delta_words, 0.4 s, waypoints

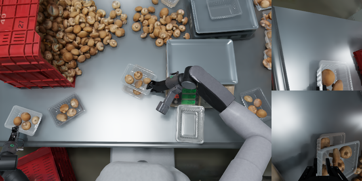R 45 954 276, -58 81 8, -74 -57 36, 19. L -630 999 82, -33 73 60, 24 -55 80, 7. Camera 1037, -3 96 27, 100 3 0

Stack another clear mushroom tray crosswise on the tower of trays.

R right 30 up 46 near 13 tipaway 0 open 1 L right 5 up 61 away 2 cw 1 close 2
